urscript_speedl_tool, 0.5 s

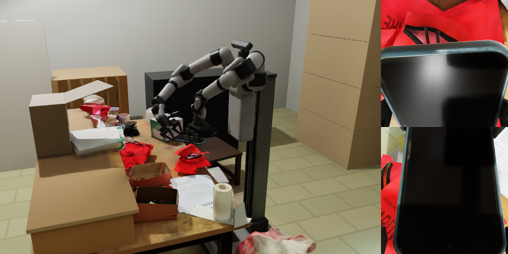R -71 705 1781, 67 67 -33, -44 0 -90, 89. L 24 700 1731, -17 98 11, -53 0 -85, 83. Camera 880, 0 34 94, 100 0 0

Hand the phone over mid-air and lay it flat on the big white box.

speedl(in_tool([0.015, -0.001, 0.024, 0.00, 0.00, 0.00]), a=5) # right
rq_move(0) # right
speedl(in_tool([0.000, 0.000, 0.000, 0.00, 0.00, 0.00]), a=5) # left
rq_move(135) # left
